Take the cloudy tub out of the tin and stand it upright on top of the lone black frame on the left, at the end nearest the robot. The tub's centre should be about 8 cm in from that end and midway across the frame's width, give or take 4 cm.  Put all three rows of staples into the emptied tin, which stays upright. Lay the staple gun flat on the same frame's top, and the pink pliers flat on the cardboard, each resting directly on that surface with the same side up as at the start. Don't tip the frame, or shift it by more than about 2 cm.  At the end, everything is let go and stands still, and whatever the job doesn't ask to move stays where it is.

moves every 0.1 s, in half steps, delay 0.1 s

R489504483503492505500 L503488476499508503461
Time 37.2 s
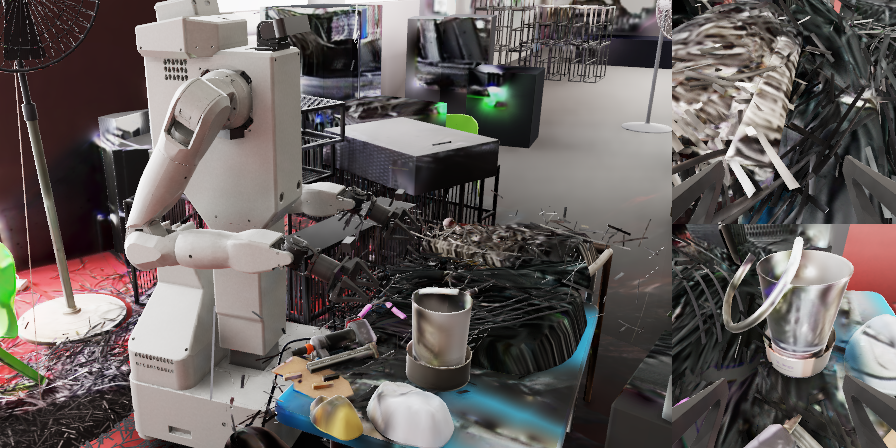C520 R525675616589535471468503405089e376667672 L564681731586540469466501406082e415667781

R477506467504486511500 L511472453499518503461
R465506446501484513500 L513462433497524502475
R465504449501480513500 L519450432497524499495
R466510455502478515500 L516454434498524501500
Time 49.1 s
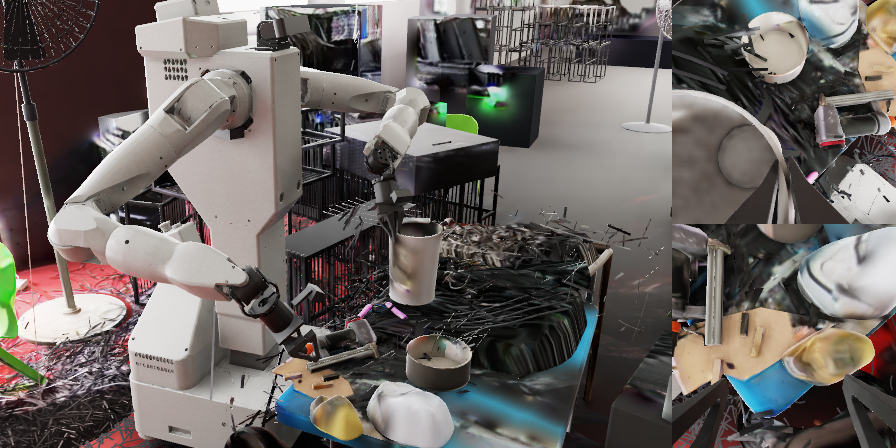C520 R487684563553581525542500409089e361632597 L540653647518585451406500465006e558596778

L491500562500498500494
L491500578
L499504556e485512556
L499504556e481514556
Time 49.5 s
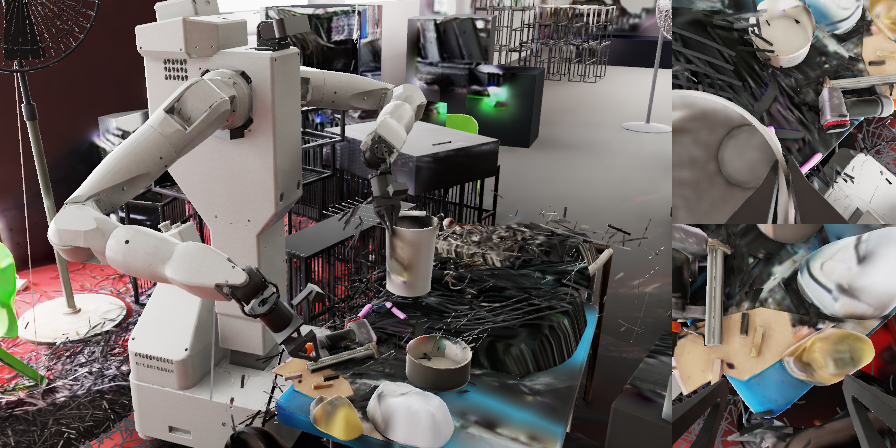C520 R487684563553581525542500409089e361632597 L539652658519585451407500464006e556595788

L487504562
L486506581503498501494
L497506557
L498504554
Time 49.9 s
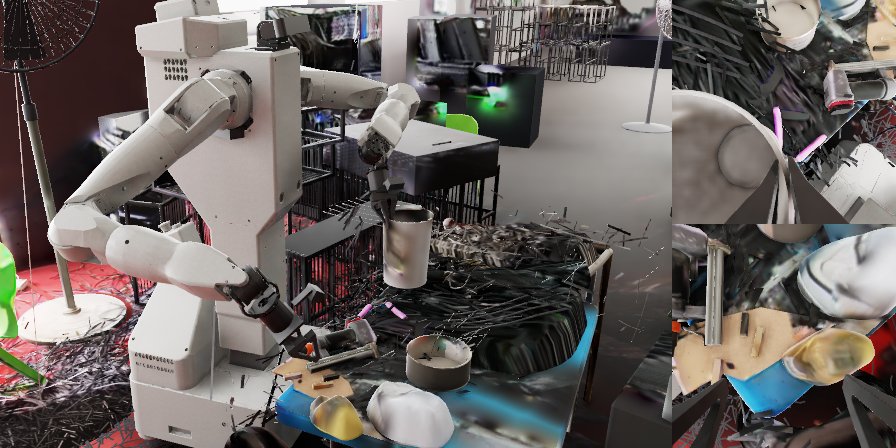C520 R487684563553581525542500409089e361632597 L537652670520585451407500463006e552596802

L488502561
L489502579e456510586
L496504559e464514563
L493510557502496503494
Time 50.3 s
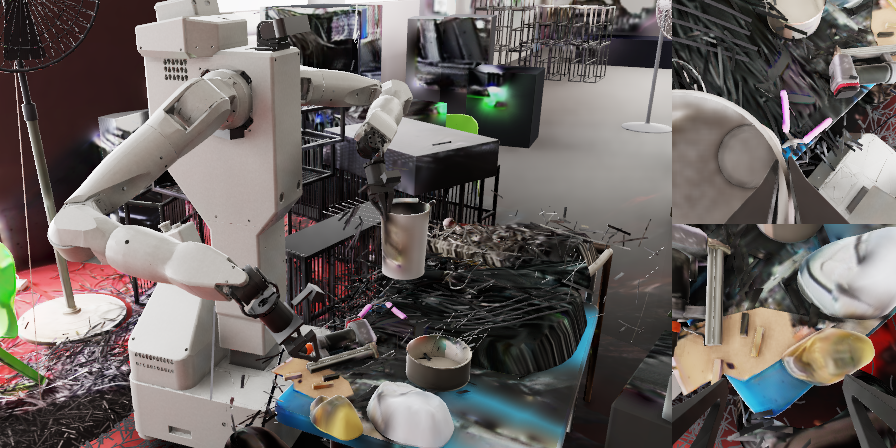C520 R487684563553581525542500409089e361632597 L537650680521584451407501462006e547595813

L484508566
L486502578
L498504558
L497504557e456504557
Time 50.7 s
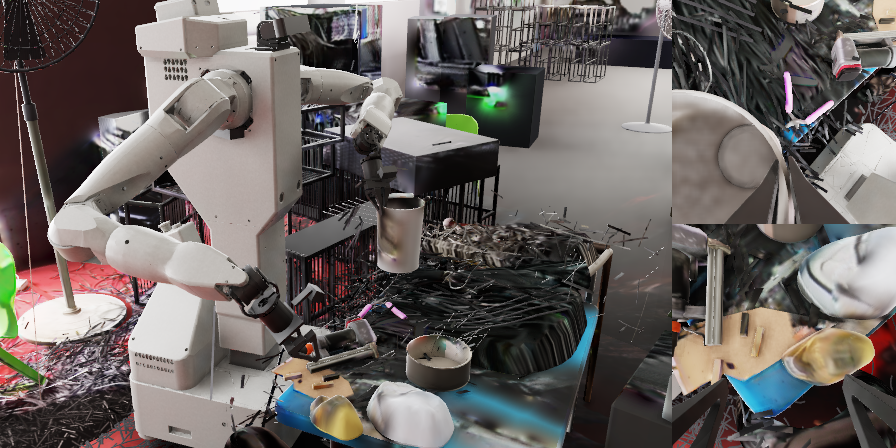C520 R487684563553581525542500409089e361632597 L536651692521585451408501461006e539594826

L487502562e445502565
L482508583502498503494
L491514562504496503494
L494504556
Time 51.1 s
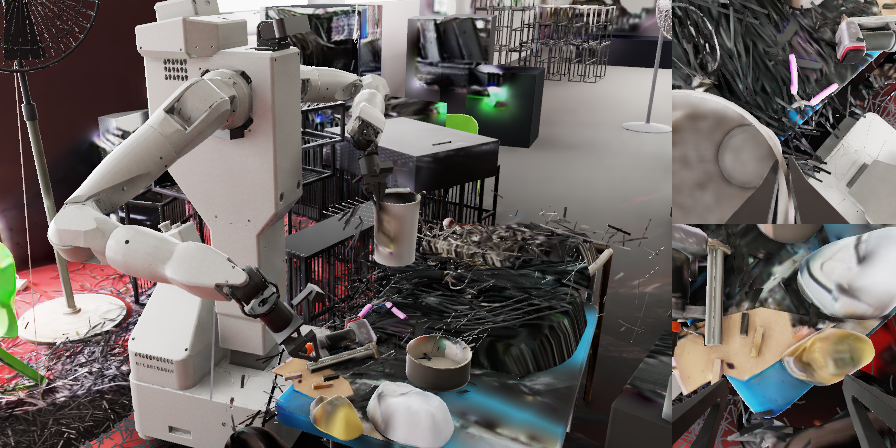C520 R487684563553581525542500409089e361632597 L533651705520585451408500461006e527592839

L487500560500498500494
L483502580
L494506558
L490506556
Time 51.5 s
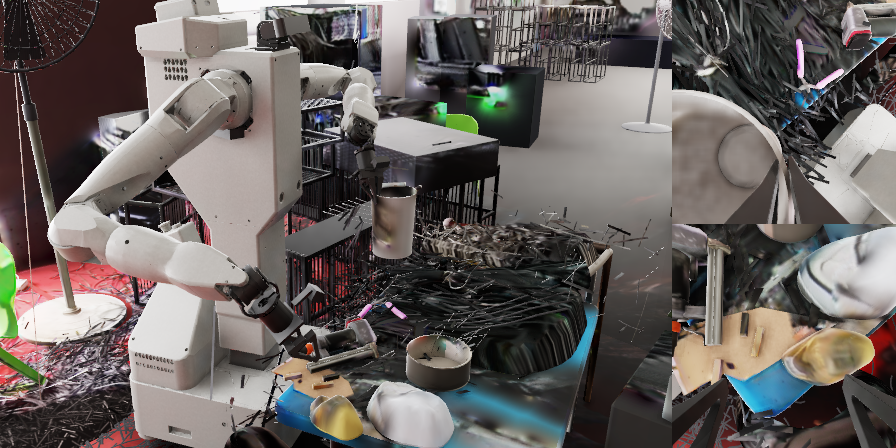C520 R487684563553581525542500409089e361632597 L532650716522585452408501460006e517588849

L481502561
L478502581
L490506560503494501494
L486504558503494501494
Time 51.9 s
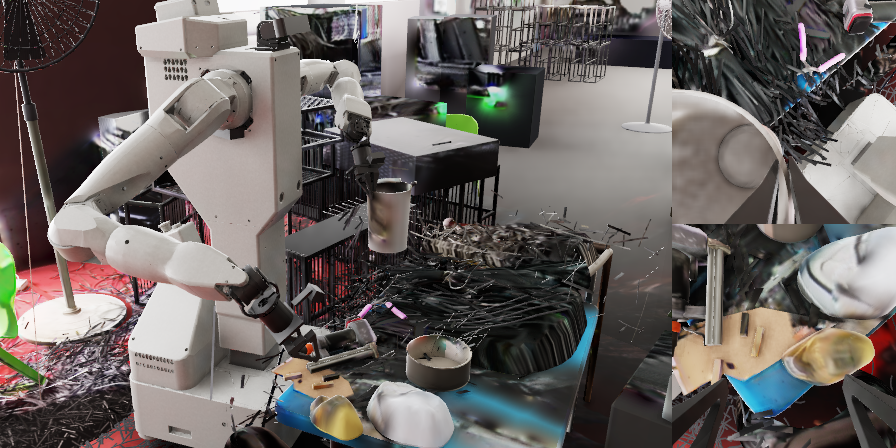C520 R487684563553581525542500409089e361632597 L529650727522585452408501460006e503582858

L476502559
L472502577
L483506560502494503494e427450529
L479504557501494502494e430438523
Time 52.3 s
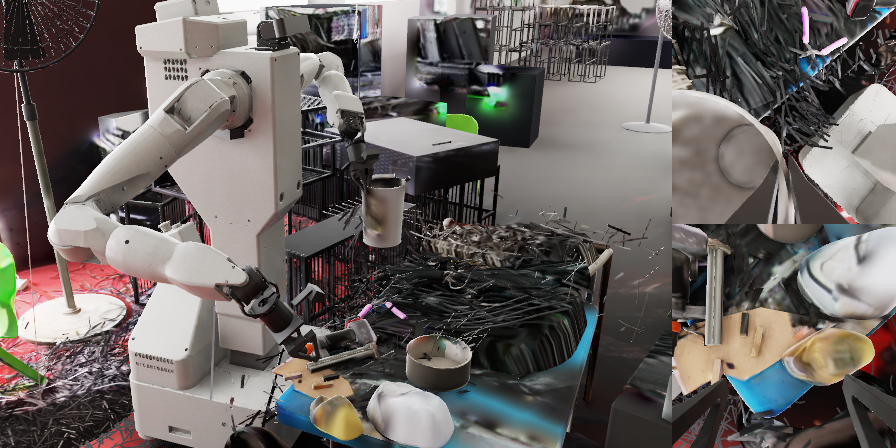C520 R487684563553581525542500409089e361632597 L526650737523585452409501459006e489575864

L466506562e418422521
L449510585501498506494e387400524
L461512581505496504494e401412519
L459508582504494503494e398406511
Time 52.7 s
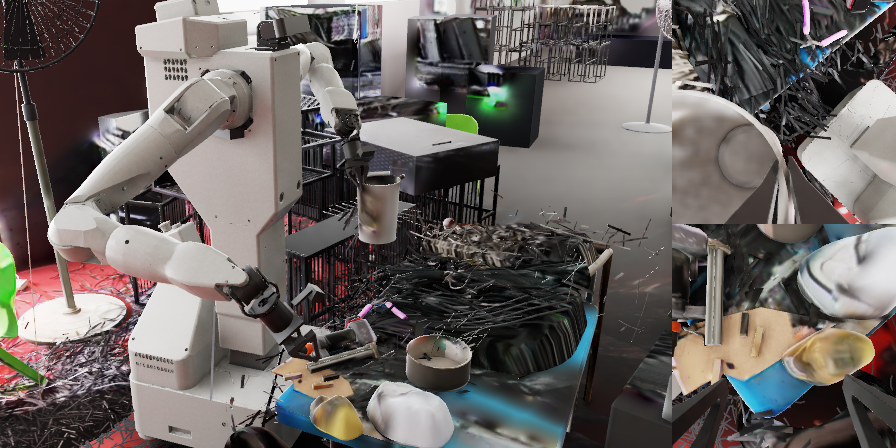C520 R487684563553581525542500409089e361632597 L522650745523584451409500458006e476565867

L454506578504494503494e398404502
L448506579502496503494e399398495
L463506557e431424490
L458506556e437420485
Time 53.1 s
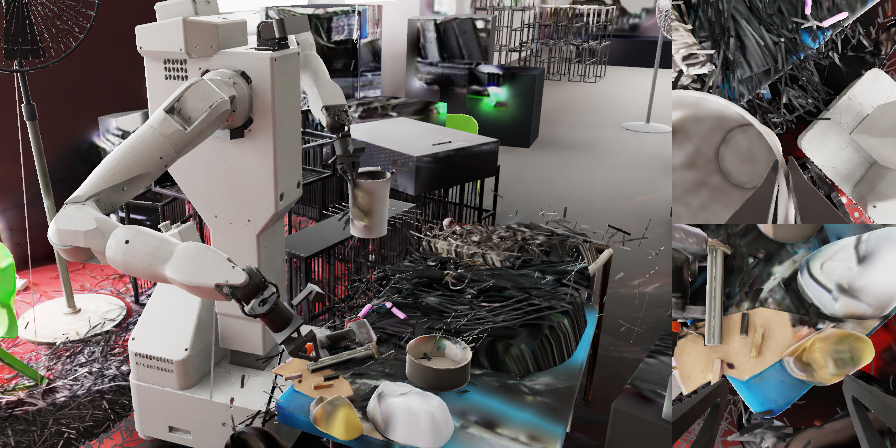C520 R487684563553581525542500409089e361632597 L515650757524584452410501457006e460549867

L448506554503496501494
L439508559502494503494
L459506541503494505494
L459504534e491426471
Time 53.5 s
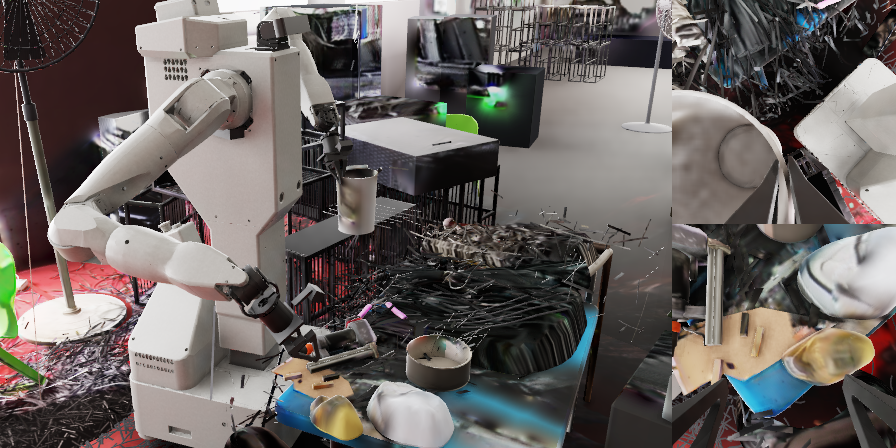C520 R487684563553581525542500409089e361632597 L505651767523585453411500455006e450535863

L445504528500498500494e503412464
L419510540e503392452
L433510540503494505494e511410457
L432508538504494503494e520416457
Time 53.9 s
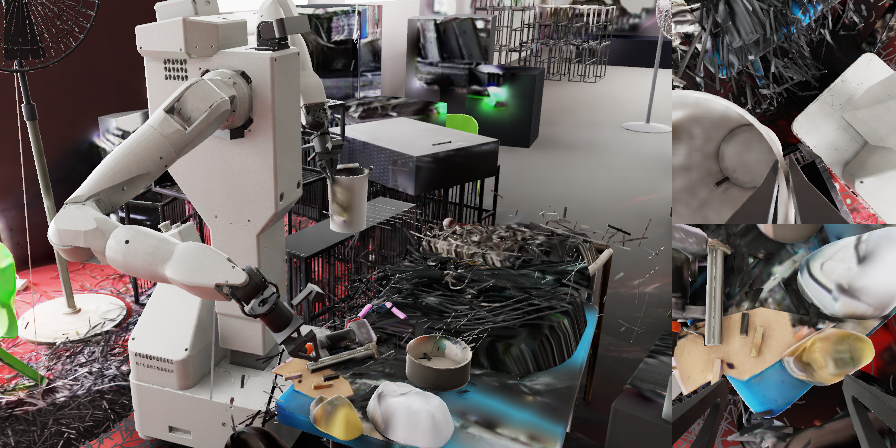C520 R487684563553581525542500409089e361632597 L497651771525584453411500454006e449523858

L424508533
L414510534503496505494
L446506523503496505494e557452471
L457504522e580462476
